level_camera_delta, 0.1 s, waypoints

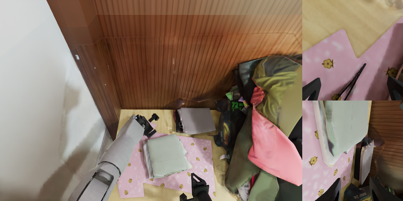R 214 841 188, -19 42 89, -9 -91 41, 39. L -16 902 505, 29 91 30, 59 7 -80, 89. Base. Camera 971, 0 77 64, 100 0 0

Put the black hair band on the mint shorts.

R500500501501500500501 L499505499497504502500 B500500500
